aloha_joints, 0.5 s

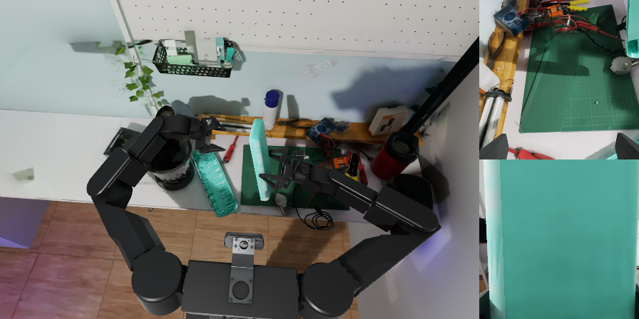R joints -76 54 87 -111 -87 24 -9, 389 -56 312, 19 97 13, 98 -16 -15, 96. L joints 75 -40 -62 79 78 -55 -45, 500 97 277, 14 -82 -55, -98 -3 -19, 74. Camera -86 2 1149, 50 3 -86, 6 -100 0
[1.316, -0.705, -1.083, 1.374, 1.354, -0.958, -0.793, 0.74, -1.329, 0.936, 1.511, -1.929, -1.518, 0.423, -0.156, 0.96]

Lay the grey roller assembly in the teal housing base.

[1.380, -0.571, -1.123, 1.195, 1.142, -0.998, -0.827, 0.75, -1.420, 1.026, 1.547, -2.027, -1.645, 0.264, 0.049, 0.84]
